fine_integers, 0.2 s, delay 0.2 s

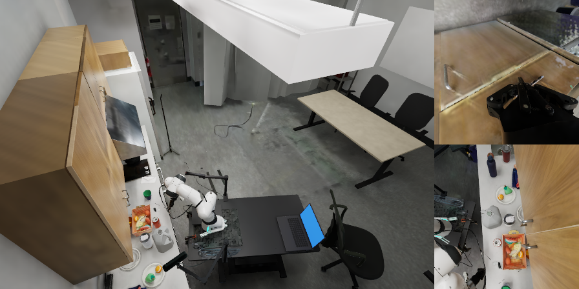R 420 -281 -132, 41 61 -68, -25 79 56, 0. Camera -3 1060 2001, -6 -74 -67, -100 8 0
41960,-28074,-13158,-1429,24970,8736,0

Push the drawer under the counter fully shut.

42839,-28186,-12049,-1323,24732,8499,4000
